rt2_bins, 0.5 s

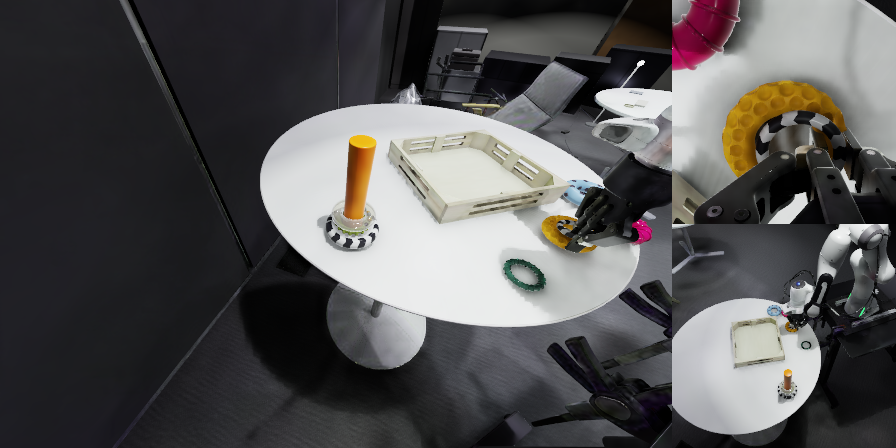R 404 -25 21, -1 3 -100, -63 77 3, 17. Camera 344 496 350, 62 -30 -72, -42 -91 1

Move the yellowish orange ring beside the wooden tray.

0 128 128 128 128 128 129 144
